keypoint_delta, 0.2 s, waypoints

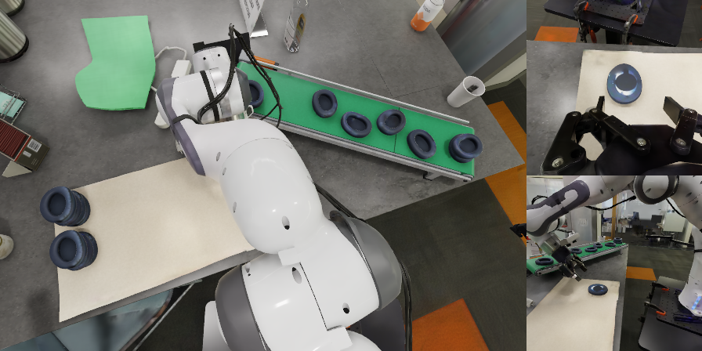R 11 724 219, 25 72 -64, -93 0 -37, 88. Camera 818, 9 94 32, 100 -9 0

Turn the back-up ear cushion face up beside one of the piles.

R504500493502504503493506503
